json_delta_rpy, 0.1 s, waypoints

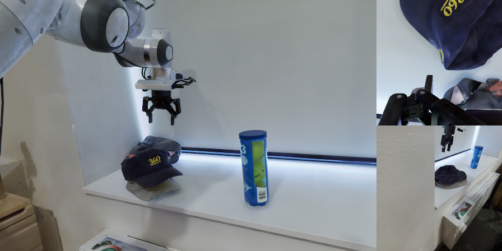R 704 297 221, -3 15 -99, -39 91 15, 88. Camera 21 -444 390, 74 65 -18, 64 -76 -11

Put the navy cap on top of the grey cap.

{"arm": {"position": {"x": -1.1, "y": 3.0, "z": -4.2}, "rotation": {"roll": 1.2, "pitch": 1.7, "yaw": -0.3}, "grip": 0.99}}
